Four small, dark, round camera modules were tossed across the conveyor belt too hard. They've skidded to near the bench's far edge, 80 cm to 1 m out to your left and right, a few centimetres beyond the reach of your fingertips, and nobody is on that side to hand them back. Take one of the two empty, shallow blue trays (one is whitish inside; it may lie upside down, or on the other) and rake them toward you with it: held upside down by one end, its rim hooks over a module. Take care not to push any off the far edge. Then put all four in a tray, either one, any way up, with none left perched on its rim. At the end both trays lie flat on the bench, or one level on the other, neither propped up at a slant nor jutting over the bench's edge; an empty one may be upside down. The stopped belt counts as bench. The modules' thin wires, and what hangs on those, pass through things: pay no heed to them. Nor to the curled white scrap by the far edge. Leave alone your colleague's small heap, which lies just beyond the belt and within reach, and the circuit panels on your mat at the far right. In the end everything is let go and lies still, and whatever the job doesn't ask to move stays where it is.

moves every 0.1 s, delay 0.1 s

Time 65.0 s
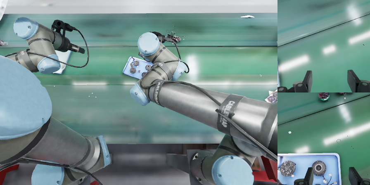C567 R523660368518586547593499464060 L416657382518587546593500464059

done
